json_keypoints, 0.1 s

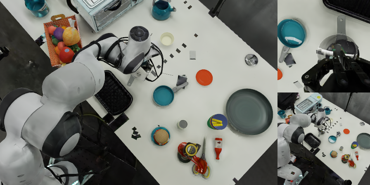R 638 -63 130, -1 -2 -100, -1 100 -2, 13. Camera 306 -243 1179, 20 11 -97, 49 -87 0
{"arm": {"points": [639.5, -60.6, 249.7, 638.2, -79.1, 130.0, 637.7, -46.6, 129.4]}}

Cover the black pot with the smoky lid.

{"arm": {"points": [656.6, -49.7, 257.8, 655.9, -60.0, 137.9, 656.3, -40.0, 137.8]}}
